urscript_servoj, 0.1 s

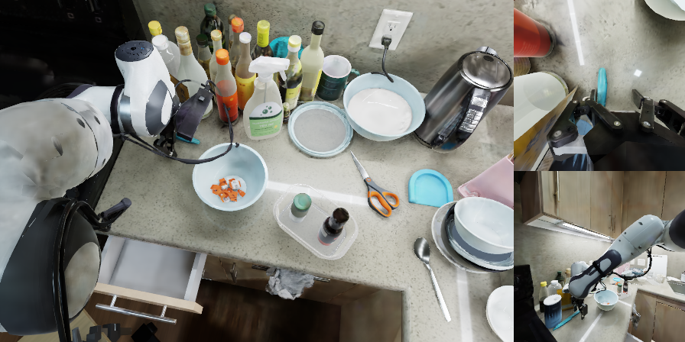R joints 32 46 3 -87 -6 136 -74, 598 392 15, 5 -3 -100, -92 -38 -4, 71. Camera 364 -84 805, 35 29 -89, 65 -76 1
servoj([0.5525, 0.8032, 0.0466, -1.5257, -0.0986, 2.3666, -1.2877])
rq_move(39)

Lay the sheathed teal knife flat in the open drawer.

servoj([0.5516, 0.8109, 0.0487, -1.5147, -0.0920, 2.3667, -1.3007])
rq_move(38)
